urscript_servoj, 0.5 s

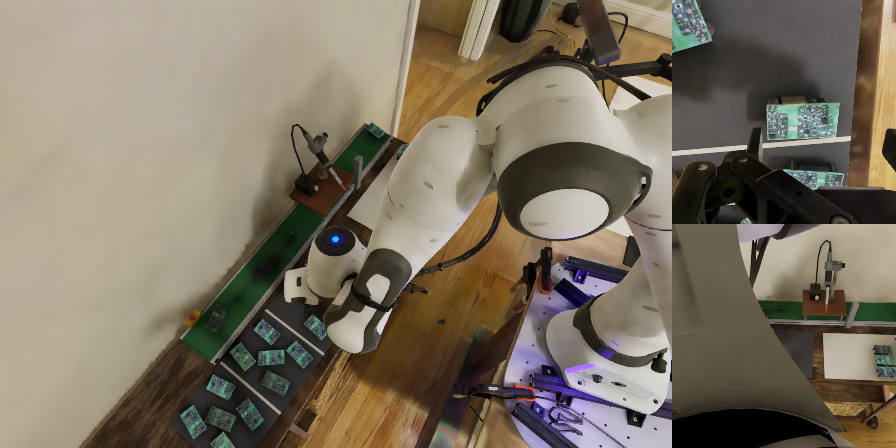R joints 12 43 10 -126 15 174 -76, 486 213 61, 1 16 -99, -98 17 2, 88. Camera 311 430 993, 27 -43 -86, -85 -53 0
servoj([0.2164, 0.7489, 0.1730, -2.1978, 0.2671, 3.0328, -1.3234])
rq_move(1)

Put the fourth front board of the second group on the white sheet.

servoj([0.2096, 0.7835, 0.1820, -2.1541, 0.2670, 3.0405, -1.3326])
